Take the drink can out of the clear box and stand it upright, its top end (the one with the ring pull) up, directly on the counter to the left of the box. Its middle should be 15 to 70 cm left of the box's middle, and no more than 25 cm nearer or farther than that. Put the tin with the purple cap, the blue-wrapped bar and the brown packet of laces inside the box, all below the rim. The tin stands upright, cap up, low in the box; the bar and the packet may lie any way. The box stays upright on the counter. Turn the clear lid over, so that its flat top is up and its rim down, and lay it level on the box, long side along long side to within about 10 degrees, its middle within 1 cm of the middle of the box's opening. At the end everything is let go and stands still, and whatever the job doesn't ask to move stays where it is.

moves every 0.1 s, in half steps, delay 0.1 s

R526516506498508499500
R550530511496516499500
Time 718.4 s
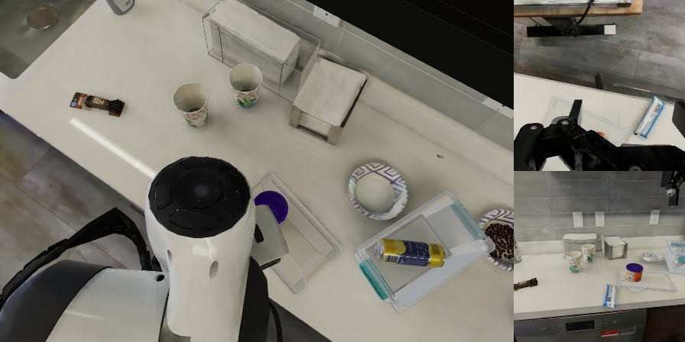C571 R484650253491598484408498540088e487588146

R575544518494526498500
R564538516496522499500
R568540518496524499494
R572540519494526498494
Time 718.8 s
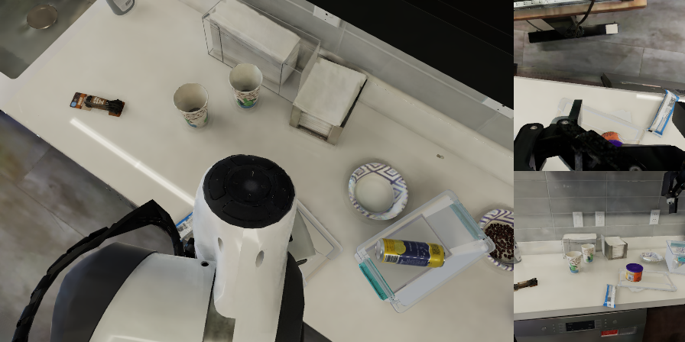C571 R492656255489598483412499547087e487587148

R580544520495530496495
R564534516495524496500
R566538517495524496500
R571540517495526496500
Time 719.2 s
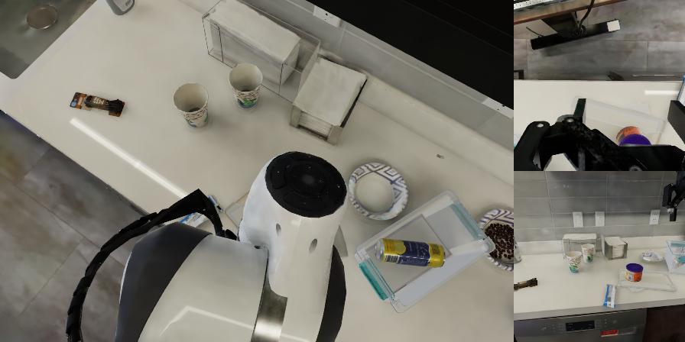C571 R503662258487597481419501558081e488586154

R581546518495528496500
R565536514495522496500
R567536515494524498494
R571538517495526496494
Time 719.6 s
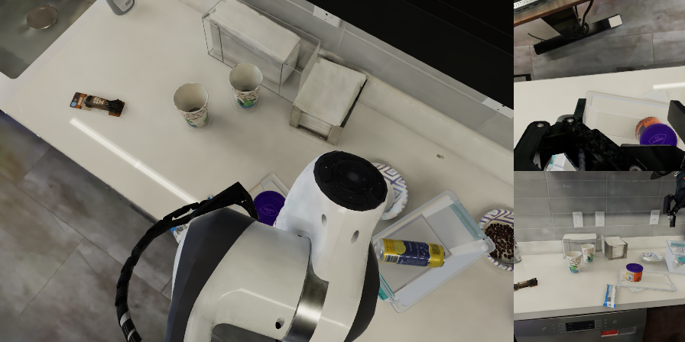C571 R511668260486597481425502566080e490584158

R580542520493530495500
R564534516495524496500
R568534518494524498500
R573534522494526498500
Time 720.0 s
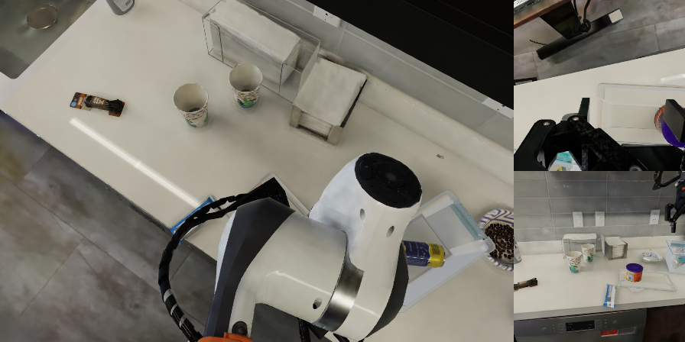C571 R521675262484597480434505575075e493583165

R585536524493528495500
R569526522493522495500
R572528524493524497495
R578528526493526497495
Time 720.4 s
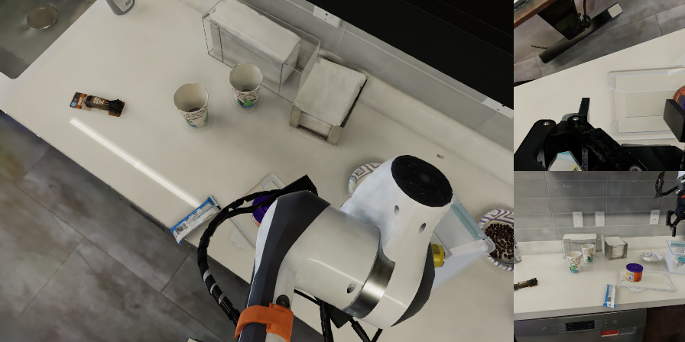C571 R531680263483596480443507582074e496583171

R588532528493528497500
R572524524494522498500
R576526525493524497500
R580528527493526497500
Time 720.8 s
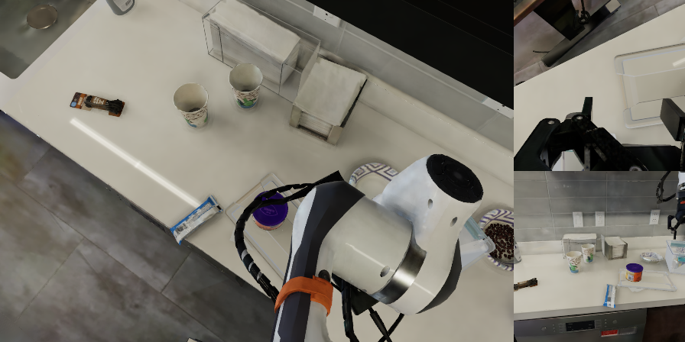C571 R541685266480596480453509588070e501583179

R590530528491528495500
R574524524493522495500
R579526524493524497500
R582526527493526497500
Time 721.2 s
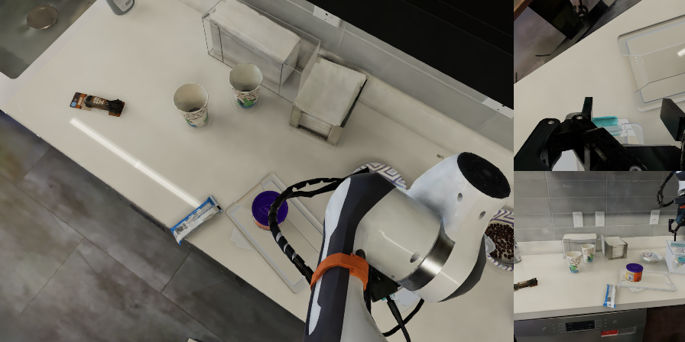C571 R551690268479596479463512592070e507585186

R594528528493530497500
R577522523493522497500
R581524525493524497500
R584524526493526497500
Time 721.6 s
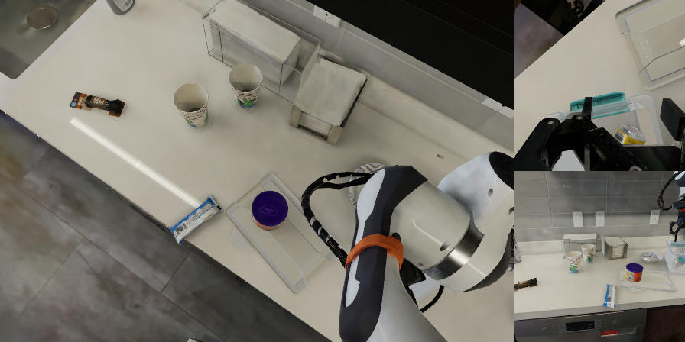C571 R560694270477595480473514595070e512587192

R594526530491528496500
R577520523493522497500
R581522525493524497495
R584520526492526499495
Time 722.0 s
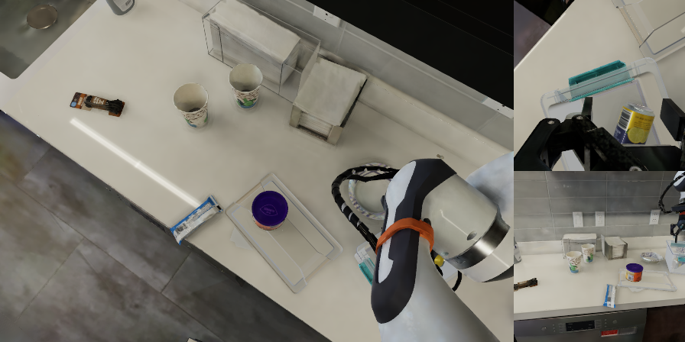C571 R572698273476595480485516598068e519591199

R588520528492528499500
R575516522492522499500
R565514521493520502500
R555510519492520503500
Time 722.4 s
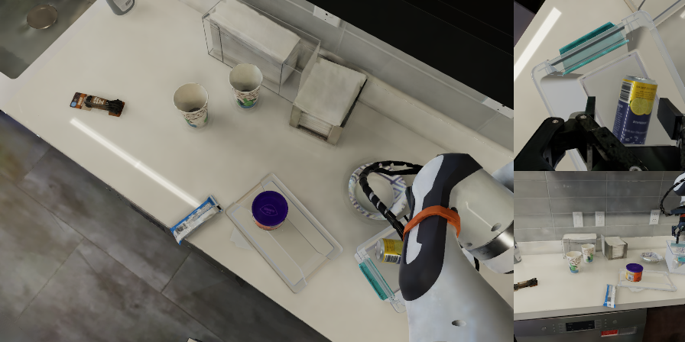C571 R582702276476595481495518598065e524594204

R549504517494518504500
R543502517494516504500
R535502514494514504500
R527500513497514503500
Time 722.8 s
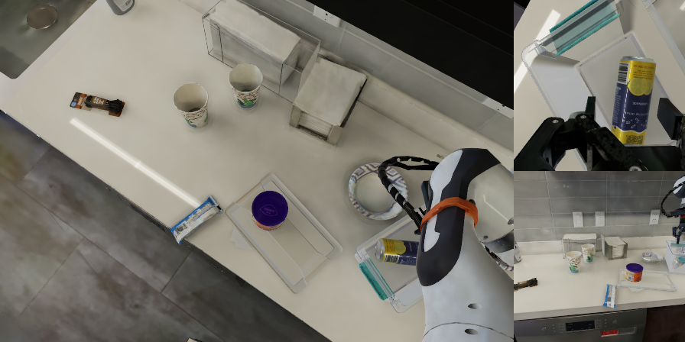C571 R590704278475595481502520598065e529599208

R524500511497512503500
R522498511497512503500
R521498508496512505500
R521498508496512505500
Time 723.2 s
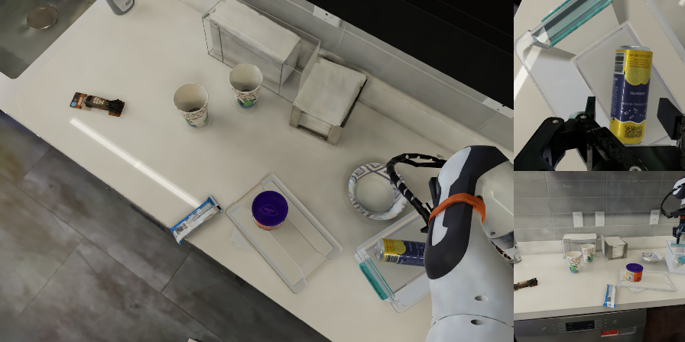C571 R593705279475595481506521598065e531601210

R517498506496510505500
R510496506499508504500
R505494504499506504500
R503492503499506504500
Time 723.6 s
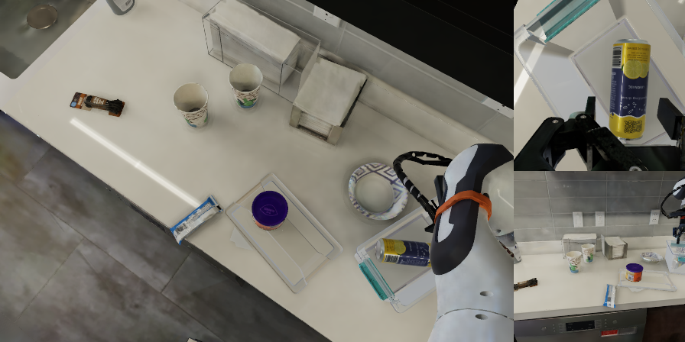C571 R595705279474595481507522597065e532602211

R503492503499504504500
R501492503499504504500
R502494501
hold
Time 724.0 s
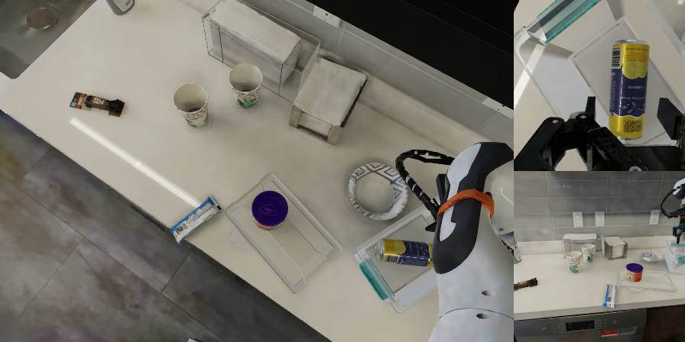C571 R595704279473594481508522597065e533602211

hold
hold
hold
hold
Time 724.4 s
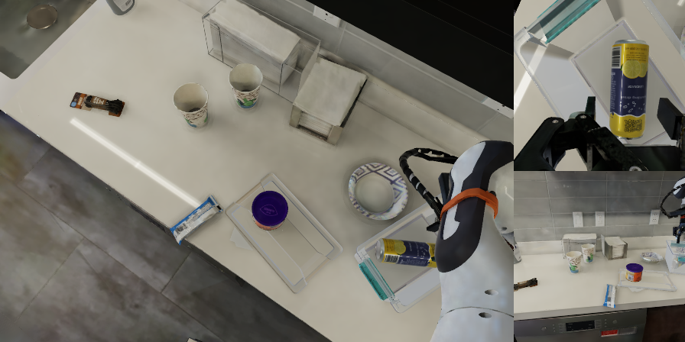C571 R595704279472594481509522597065e533603212

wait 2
R509522499497498490500
R519542496494496483500
R521572495495496481500
R517594494495496481500
R512604492495496485500
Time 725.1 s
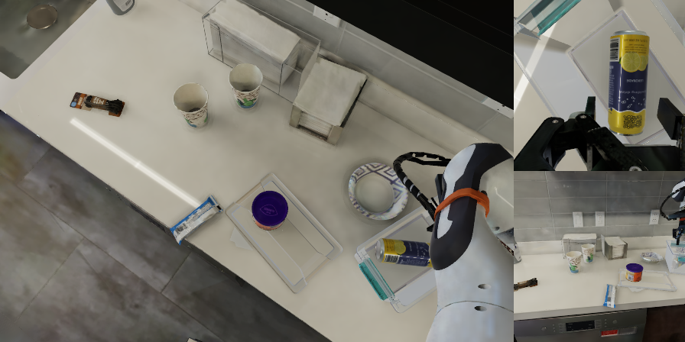C571 R597711280477595479510524597065e534605214

R508598490496496488500
R505578491499496491500
R505564493498496493500
R505550493498496493500
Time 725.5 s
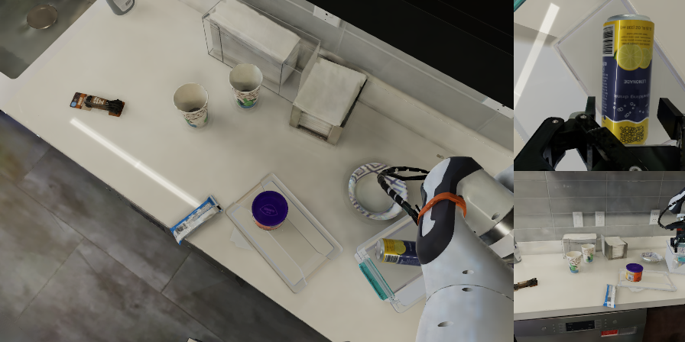C571 R598724280479595478510525596065e536608217

R504542495500496494500
R504530495500496494500
R502526494500496494500
R502524494500496494500
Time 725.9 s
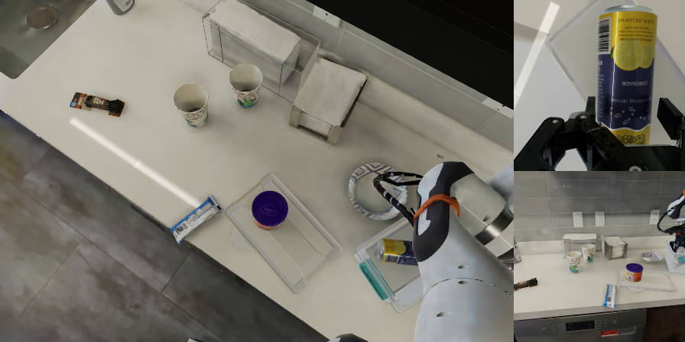C571 R598729279479595477510525596065e537610218

R502524494500496494500
R500526494500496494500
R500526494500496494500
R500526496500496494500
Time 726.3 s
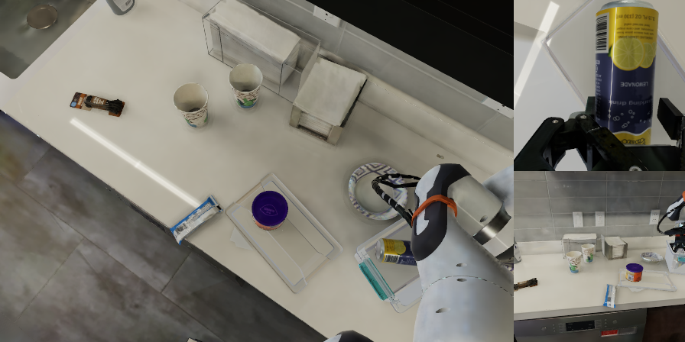C571 R598732279479595477510525596065e538611219

R500522496500496494500
R500516496502496494500
R500510496502496494500
R500506496502496494500
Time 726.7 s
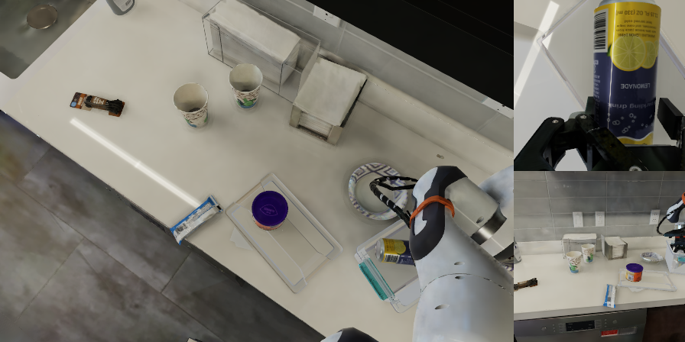C571 R598734279479595477510525596065e538612219

R500506496502496494500
R500506496502496494500
R498504495500496494500
R496500494
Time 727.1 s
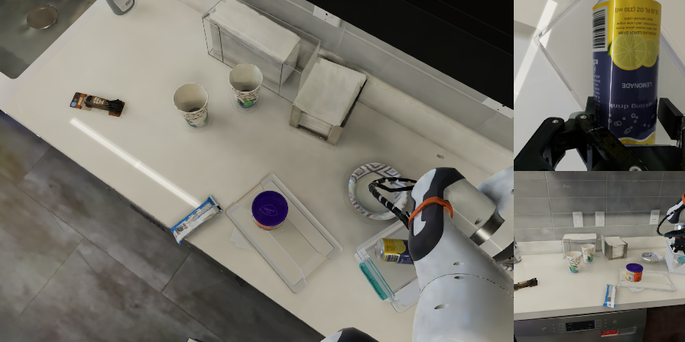C571 R599735279481596478510524596065e538612219

R496494494
R498492495
R500492496
R501494496
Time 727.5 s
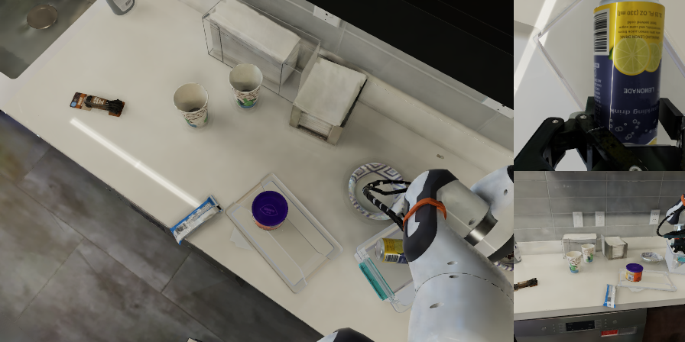C571 R598735279482596478509524597065e537611219

hold
hold
hold
hold
R500502500499500502460
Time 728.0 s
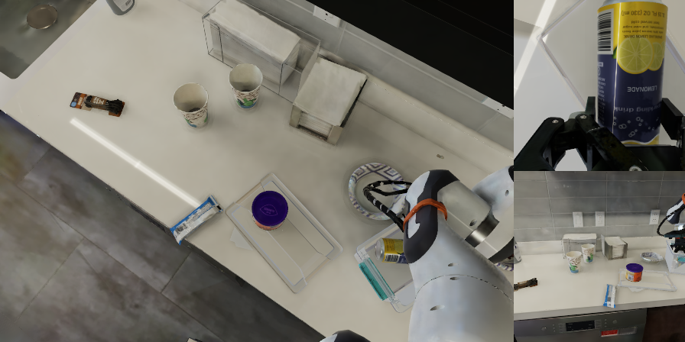C571 R598734279483596477509524597065e537611219

R500502500499500502460
R500502500499500502460
R500502500499500502460
R500502500499500502460
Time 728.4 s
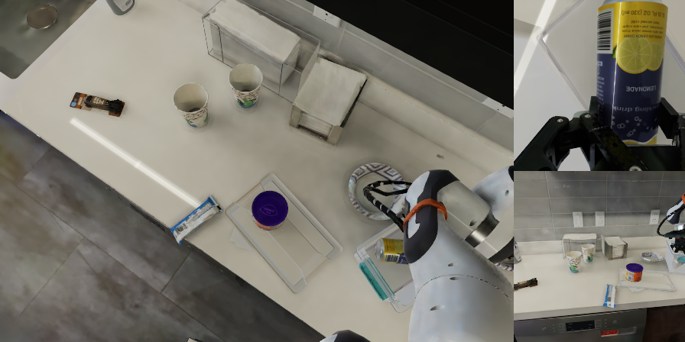C571 R598734279483596477509524597059e537611219

R500502500499500502460
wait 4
R501464503
R501426503
R502390505
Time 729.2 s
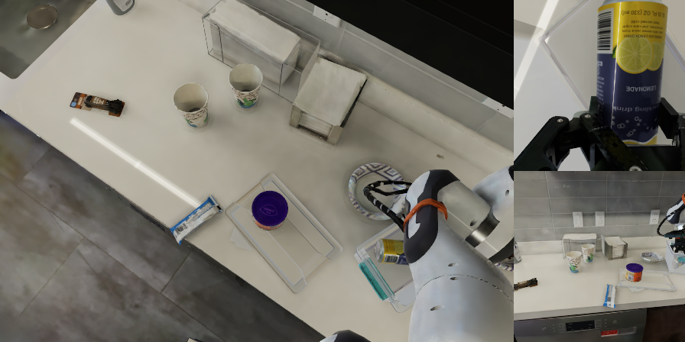C571 R597733278481595476509526596059e536610218

R504360506
R505342504505498493490
R504336501507498488490
R500334500509494478490
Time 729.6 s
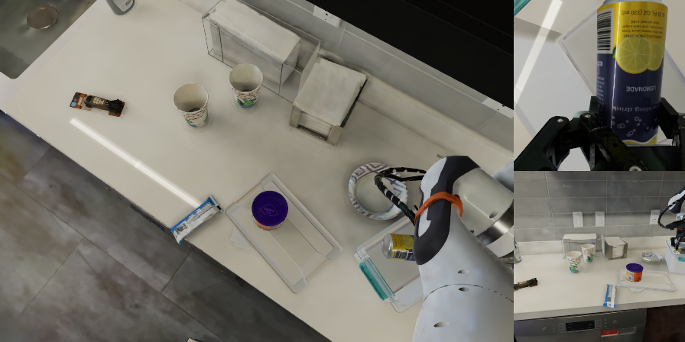C571 R599715279482596477509525597059e533605214

R496332500509490467490
R468352511510486457490
R440374522512486453490
R417420537515486456490
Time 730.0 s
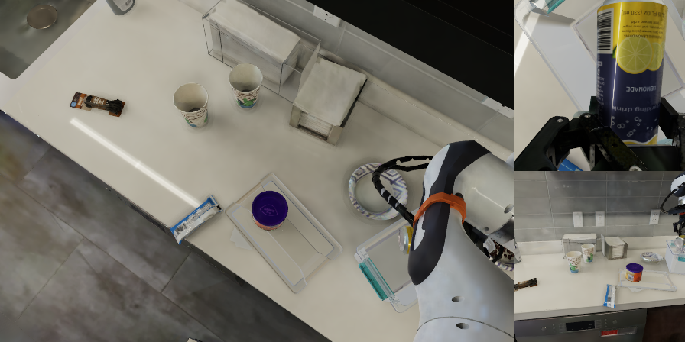C571 R599694282501598479507521598059e524596207

R406456543515486461490
R405480545516488465490
R431490529514492475490
R435490531514492475490
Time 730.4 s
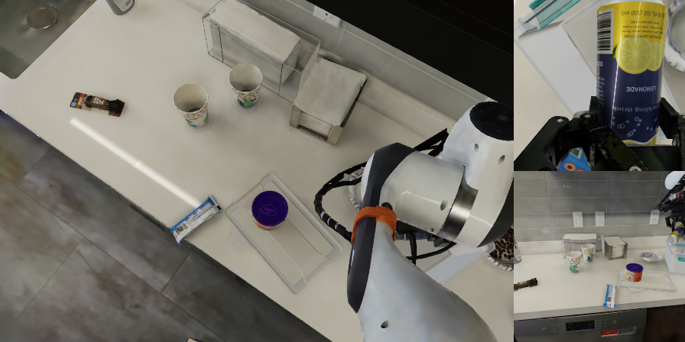C571 R586690289519597483504516599059e515590201

R435486535515490473490
R424482546516488470490
R434482537513490477490
R429480539513490477490
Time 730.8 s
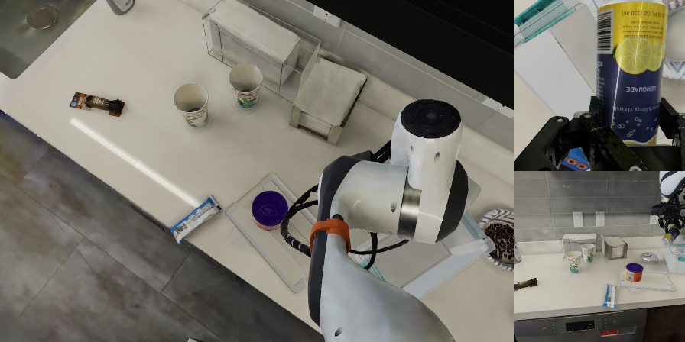C571 R577690294531594487502513599059e511589199

R430480544514490475490
R423480550515488472490
R435482541515490478490
R430482542515488478490
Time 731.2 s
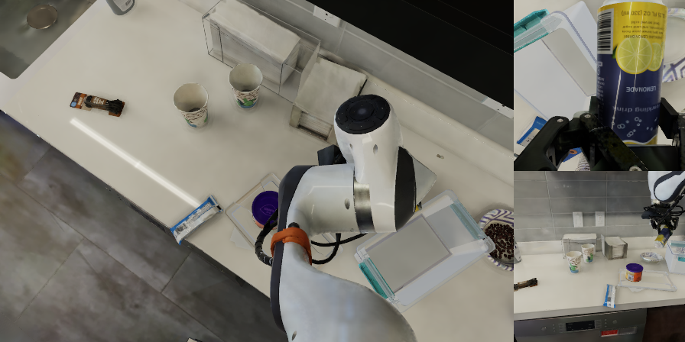C571 R567690300543590490499511599059e508588199

R430480544515488478490
R420480551516486474490
R433482541514488480490
R430484544514488480490
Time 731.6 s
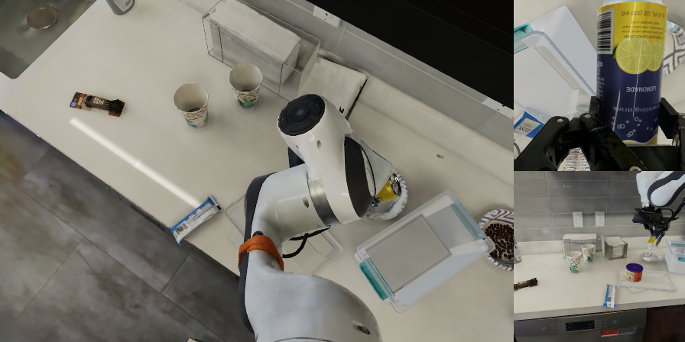C571 R558689306553584496496507600059e505588199

R429484545513488477490
R422484553512486475490
R434488543510490480490
R429492545508490479490
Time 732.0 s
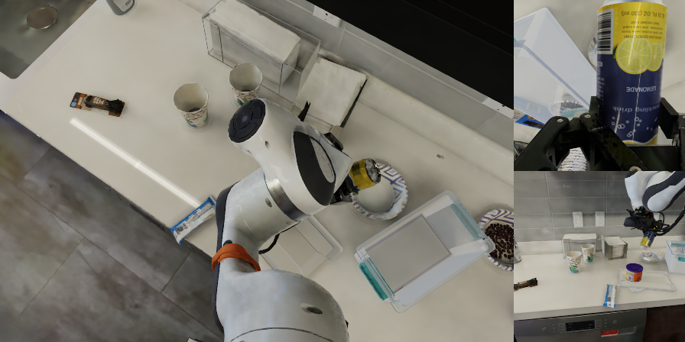C571 R549689312563578503492504600059e503589201

R429492550509490478490
R421490560510488474490
R435490552508490479490
R432496555508490479490
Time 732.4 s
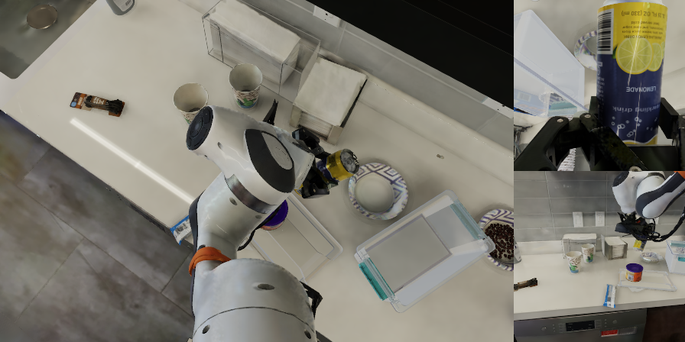C571 R539689317571570508488502599059e500590205

R430500559509490476490
R423504567509488471490
R433502556508490479490
R431510557508490479490
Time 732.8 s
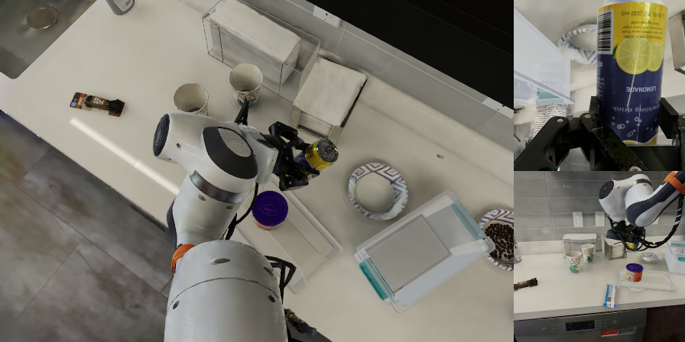C571 R530691323579560513484500599059e497593211

R430514559509490478490
R424518565508488473490
R434514554506490479490
R430522554506490479490
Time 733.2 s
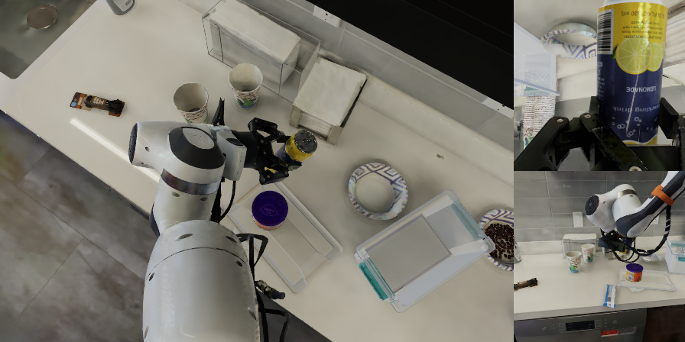C571 R522694329585550518480500598059e493598219

R429526556507488477490
R423532560508488473490
R436526548506490479490
R434532549506490479490
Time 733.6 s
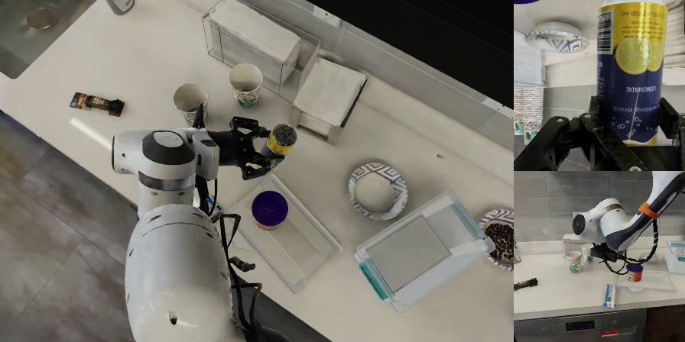C571 R513699335589539523475499597059e488605226

R434534554507490477490
R428536560507488475490
R438528549505490481490
R441534548505490481490
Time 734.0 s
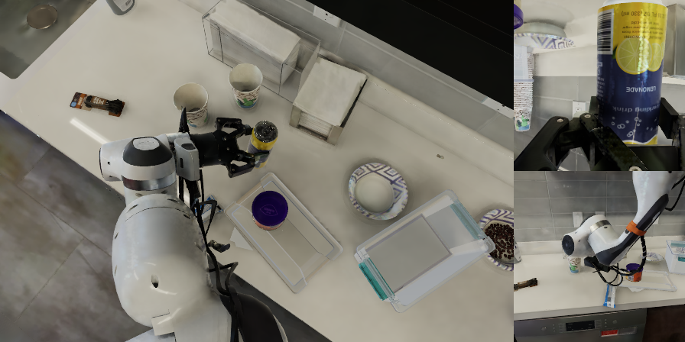C571 R505706340592528528471500596059e483614233

R446532546505492481490
R449528544505492481490
R450528541505492482490
R459520534505494487490
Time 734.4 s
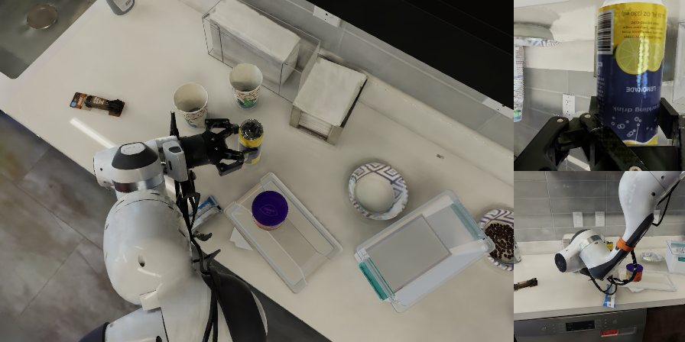C571 R499711344593520531468500595059e478622238

R468516526504496491490
R479514522502496494490
R482510519501496496490
R485510516
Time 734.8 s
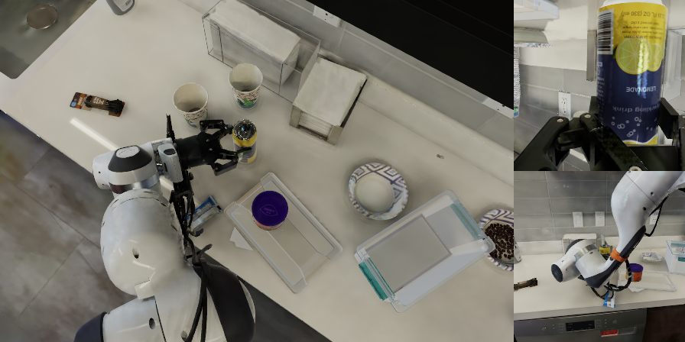C571 R497716346593517532468500595059e475628241

R484510513
R482510512
R482510512501496496490
R483510511
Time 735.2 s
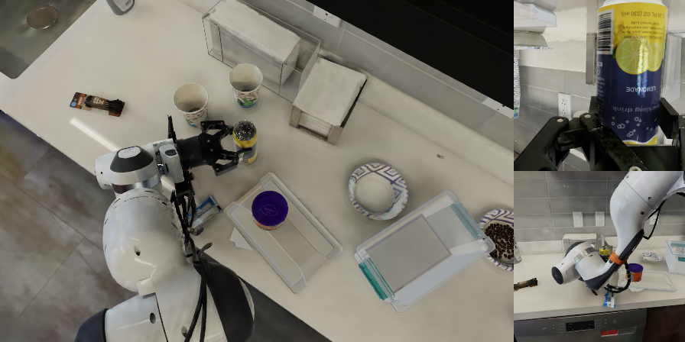C571 R497717346593516532468500595059e475630242

R483510511
R483510511
R484510509
R484510509
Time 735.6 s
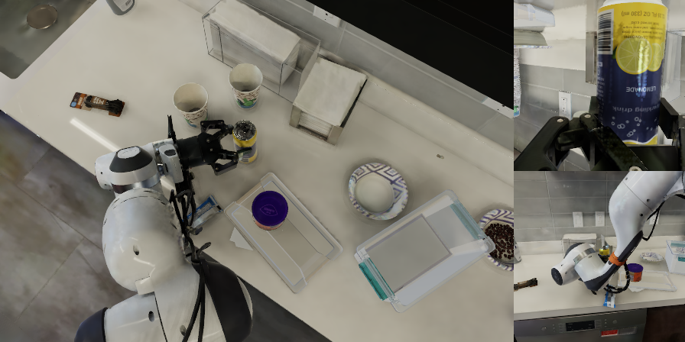C571 R497717347594515531468499595059e474631242

R484510509498494499490
R484510509
R487510506
R492510505
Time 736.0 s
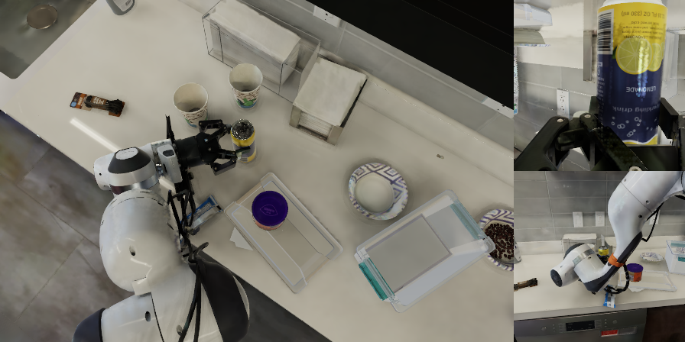C571 R496717347593514533467499594059e473631242

R497510503
R499510502
R499510502
R499510502
R500510500
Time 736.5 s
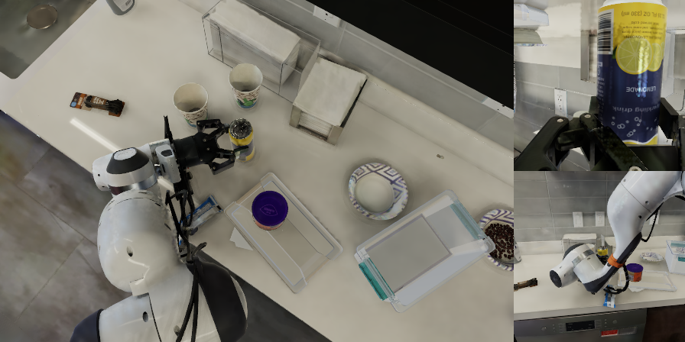C571 R495717348593514534466499594059e473631242

R500510500
R501510498
R501510498497500503530
R501510498497500503530
R501510498497500503530
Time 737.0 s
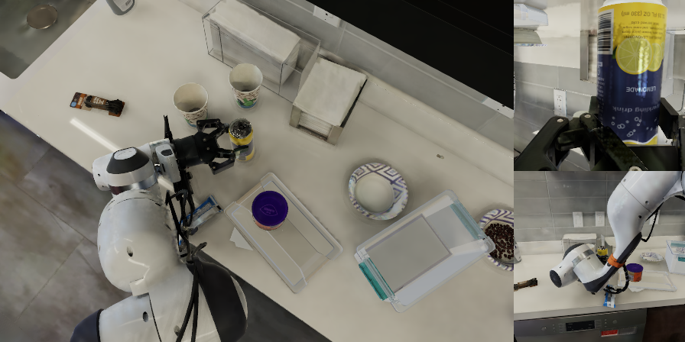C571 R495718348593515534465500594066e473632242

R504502495497502501521
R506492496500504500512
R506488496
R506488496
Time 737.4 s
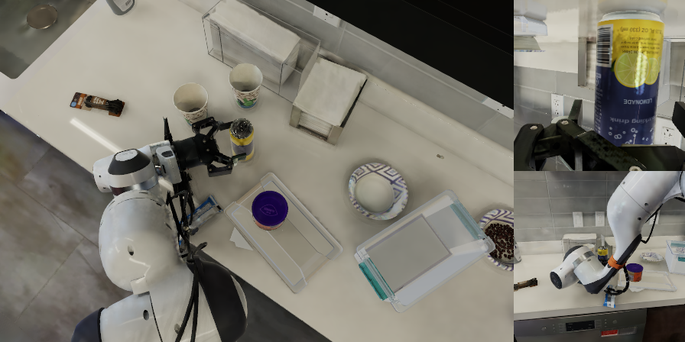C571 R495719348593515535465500594088e473632242

R504490495
R502492494
R500492494
R500494494
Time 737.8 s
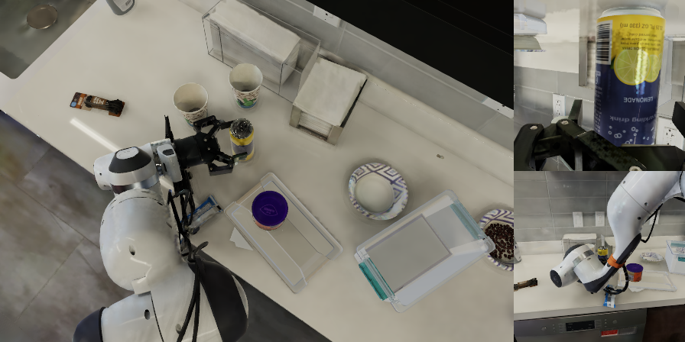C571 R495719348593516533466500594088e473632242

R498494495
R498496495
R473458487499498504500
R448418480498498506500
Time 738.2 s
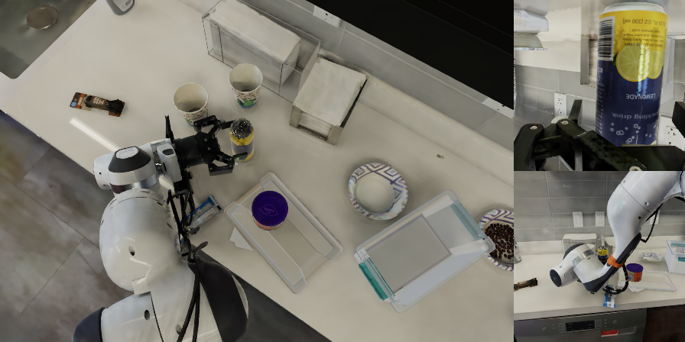C571 R495718348593516533467500594088e473630241

R448394478492498521500
R462384477487498534500
R494402472483498545500
R521428467482496551500
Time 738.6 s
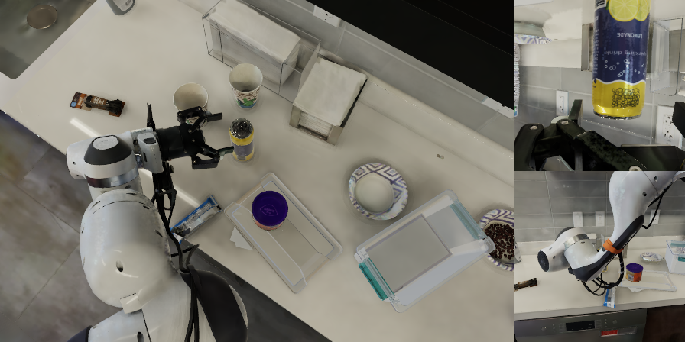C571 R487702346591529530468500595088e476620236

R548464454481494555500
R560488439482494553500
R566506425482494553500
R564510418482494553500
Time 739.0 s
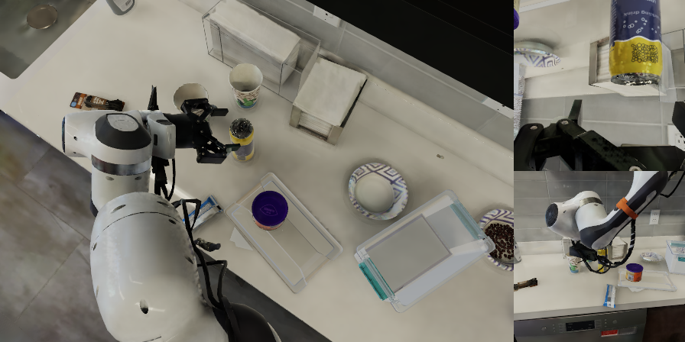C571 R494696341579556526468501595088e486605226

R564510413484496554500
R562506410484496552500
R562506412484496552500
R559510413484496552500
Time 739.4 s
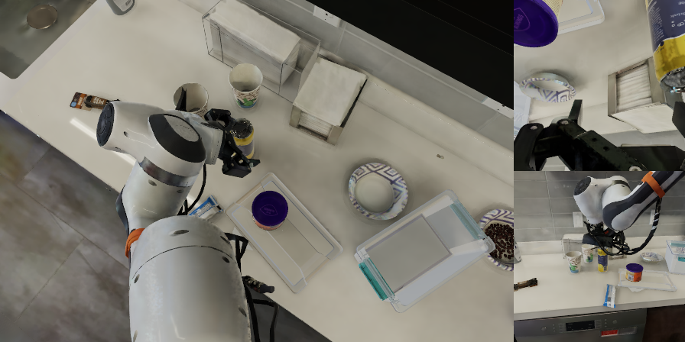C571 R503697331560578519467502594088e495595215

R556518416485496550500
R554526422485498550500
R550538427485498550500
R547546433487498551500
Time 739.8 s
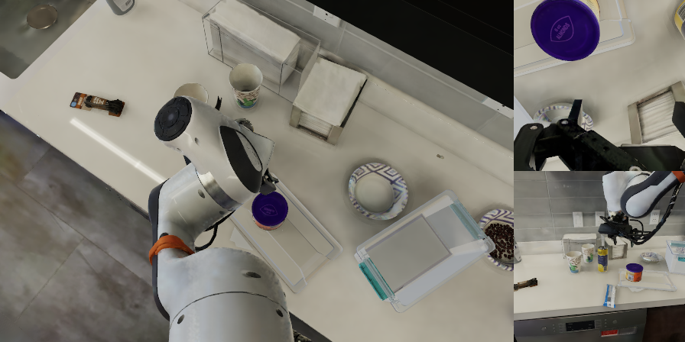C571 R511700320536593511466502594088e501590205

R547556439487500551500
R544558446487500544500
R537546461491500533500
R525544473496502522500
